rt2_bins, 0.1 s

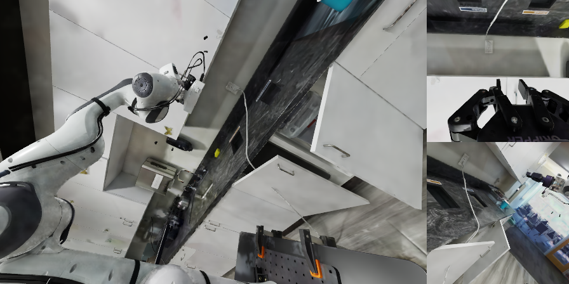R 716 15 460, 83 45 -34, -48 88 0, 40. Camera 132 -454 406, 57 79 -21, 24 -40 -89

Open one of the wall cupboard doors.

0 136 131 145 131 122 128 139
